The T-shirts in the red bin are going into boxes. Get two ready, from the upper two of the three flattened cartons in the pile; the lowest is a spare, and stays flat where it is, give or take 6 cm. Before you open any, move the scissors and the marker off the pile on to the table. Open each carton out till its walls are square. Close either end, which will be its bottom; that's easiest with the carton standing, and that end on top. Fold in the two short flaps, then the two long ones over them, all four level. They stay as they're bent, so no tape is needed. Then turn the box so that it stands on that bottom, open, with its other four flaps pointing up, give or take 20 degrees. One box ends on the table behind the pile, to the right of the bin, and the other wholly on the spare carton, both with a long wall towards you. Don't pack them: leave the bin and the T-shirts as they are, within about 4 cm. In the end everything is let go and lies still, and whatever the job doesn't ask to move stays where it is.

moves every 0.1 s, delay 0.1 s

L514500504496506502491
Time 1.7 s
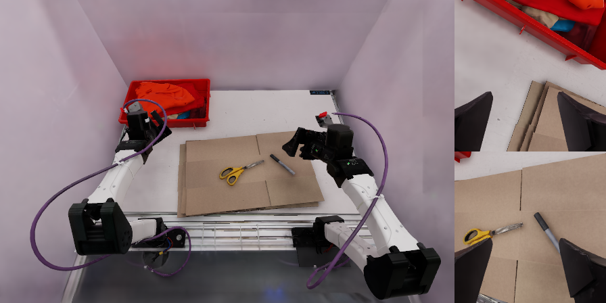C559 R556668354464555575591539514082 L424676377483558579585469542081

L529501507491513504491
L541499511488519507485
L548496513487523508491
L547496508487523509489
L546498504486523509494
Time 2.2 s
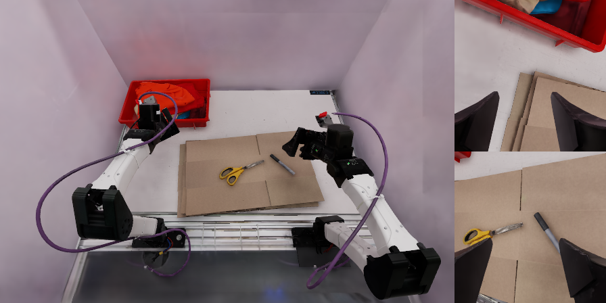C559 R556668354464555575591539514082 L435676380492567574592477531065

L546501500485524510495
L547502498485525510500
L547503494485525510500
L547504491486525510500
L546504487486525510500
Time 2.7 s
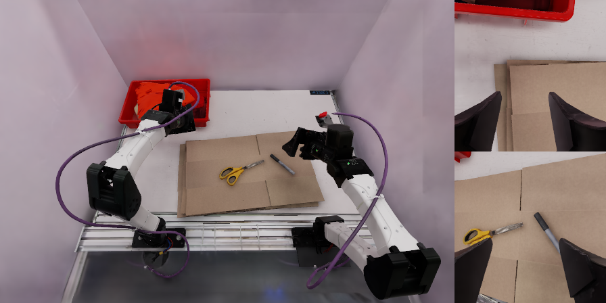C559 R556668354464555575591539514082 L453677382504578563599490506060

L545504486486525510500
L544504483486525510500
L544505481486525510500
L542506477486526510500
L542506475486526510500
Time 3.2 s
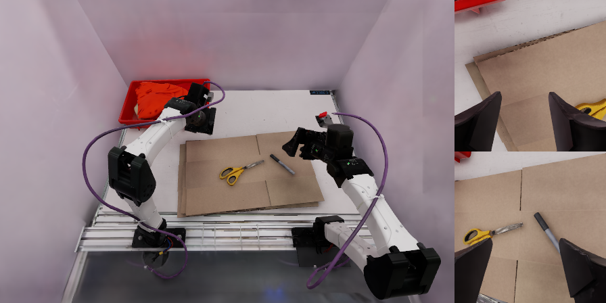C559 R556668354464555575591539514082 L471679379511587548598499478060

L540506472486526510500
L539506470486526511500
L537507467486526511500
L535507465486526511500
L531508462486526511500
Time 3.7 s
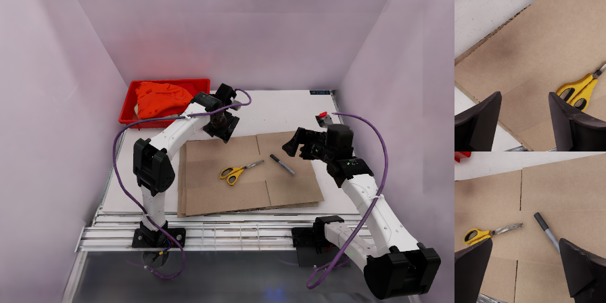C559 R556668354464555575591539514082 L488681371513594531586505450060

L529508461486526512500
L527507459485525512500
L525507458485525512500
L521509457485524512500
L515510458486522511500
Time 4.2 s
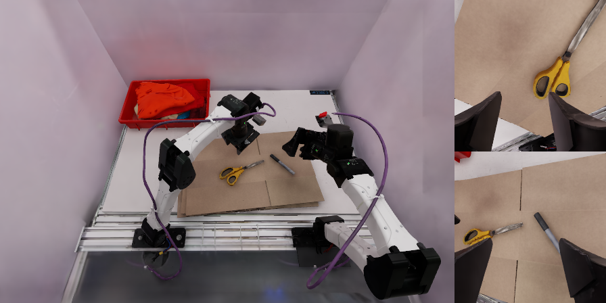C559 R556668354464555575591539514082 L503685358508599514565505424060

L510508464488518510500
L504510473491513508500
L500511482493509506500
L497513487494506504500
L496515489494505504500
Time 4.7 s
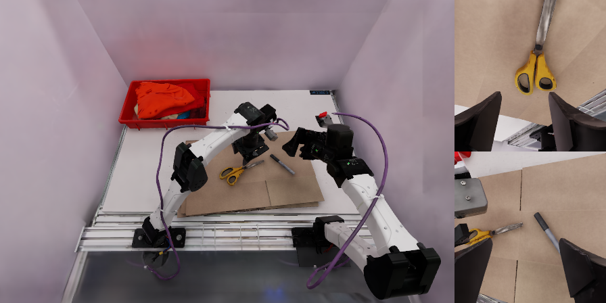C559 R556668354464555575591539514082 L507688351502600506553504415060

L498515490495504504500
L501512492496504502500
L502512493497504502500
L501515491496504502500
L501514491496504502500
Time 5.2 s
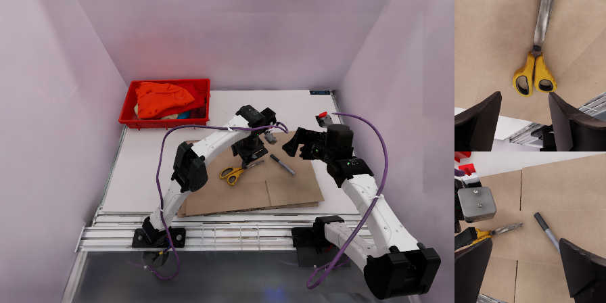C559 R556668354464555575591539514082 L506692350500600503552503414060

L501511492496504502500
L502506494497503501500
L502505494497503501500
L501504494497503501500
L501503494497503501500
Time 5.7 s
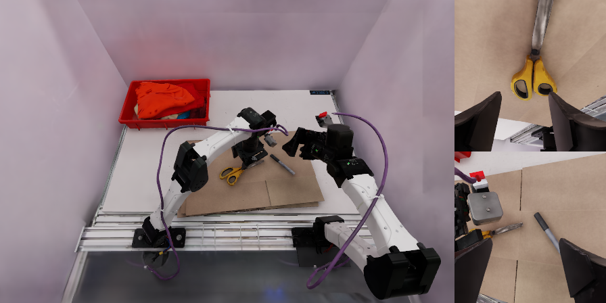C559 R556668354464555575591539514082 L506694349499600502551503414060

L501502494498503501500
L501502494498503501500
L500501495
L499500497
L498500498
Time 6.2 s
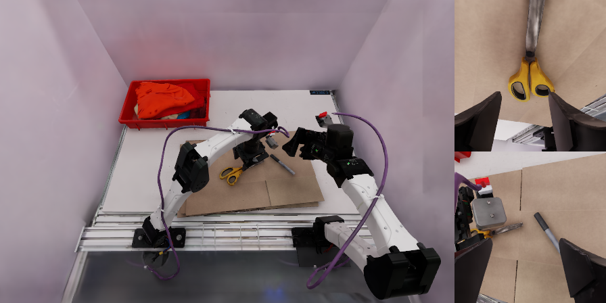C559 R556668354464555575591539514082 L507695348499600501548501413060

L497500499
L498499500
hold
hold
hold
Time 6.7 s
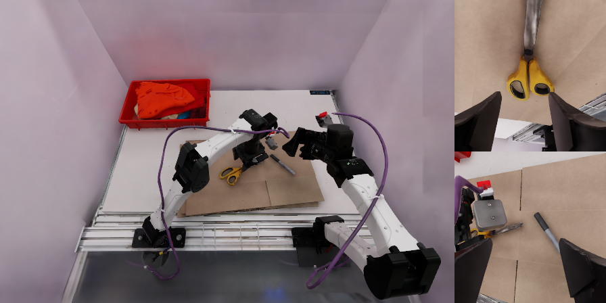C559 R556668354464555575591539514082 L507695347498600500548501412060

hold
hold
hold
hold
hold
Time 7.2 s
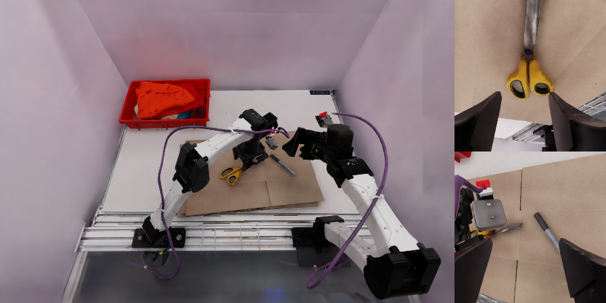C559 R556668354464555575591539514082 L507694347498600500548501412060

hold
L501511499500501500500
L502520498500503500500
L502525497500503500500
L503524498500504499500
L506517500502503497500
L507513500503503496500
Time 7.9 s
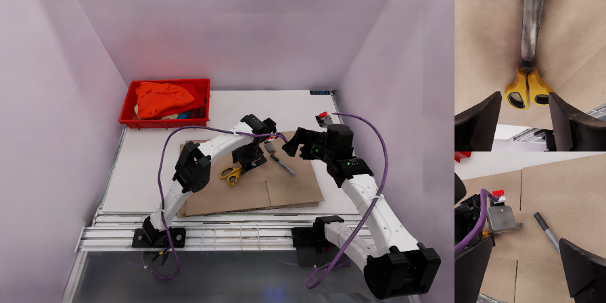C559 R556668354464555575591539514082 L506702347495600498546500411060

L506510499502503497500
L506504499502503497500
L506501500502502497500
L505503499502502497500
L503506498502502498500
